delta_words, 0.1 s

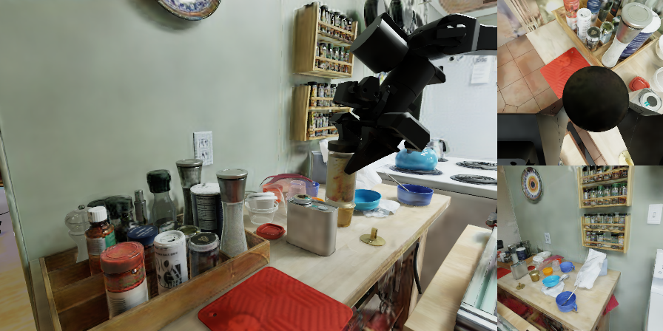R 159 86 410, -58 81 -7, -13 -1 99, 41. Camera 316, 0 21 98, 100 1 0

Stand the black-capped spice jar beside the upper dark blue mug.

R left 4 down 4 away 63 cw 7 close 41
